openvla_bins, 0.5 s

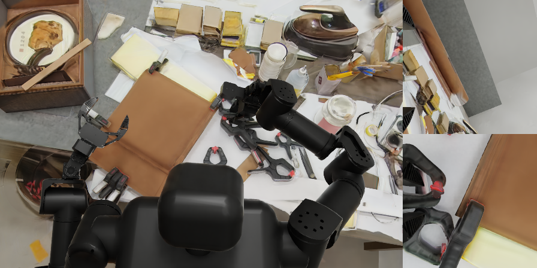R 119 -68 1233, -36 30 89, 12 -93 36, 36. L -262 -95 1001, 48 -85 23, 82 53 22, 94. Camera 1167, 1 -36 -93

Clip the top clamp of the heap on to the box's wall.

127 128 129 128 128 128 0 128 128 128 128 128 128 255
